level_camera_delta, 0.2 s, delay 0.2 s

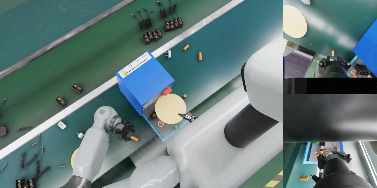R 197 1072 216, -94 2 34, -1 -100 1, 4. L -33 1173 125, 31 94 -15, 44 0 90, 35. Camera 1242, 1 96 28, 100 -1 0

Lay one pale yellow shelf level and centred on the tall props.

R489510496500496501496 L500500500500500500501
